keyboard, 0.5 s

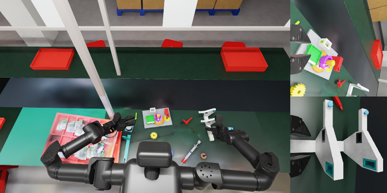R 512 1278 491, -2 87 50, 100 0 5, 42. L -110 1146 514, 67 53 52, 62 0 -79, 24. Camera 1319, -2 85 53, 100 2 0

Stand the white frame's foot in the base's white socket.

R> f16 w11 x3
